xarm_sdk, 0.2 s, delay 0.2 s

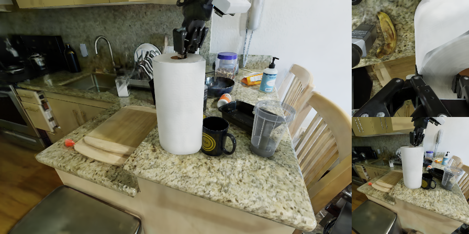R 651 243 265, 25 7 -97, -27 96 0, 40. Camera 263 572 384, 69 -51 -52, -61 -79 -3
arm.set_servo_cartesian([651.1, 242.8, 264.8, -179.8, 14.9, -164.3])
arm.set_gripper_position(382)

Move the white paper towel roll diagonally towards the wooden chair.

arm.set_servo_cartesian([648.4, 242.6, 264.8, -179.8, 14.7, -164.4])
arm.set_gripper_position(3)
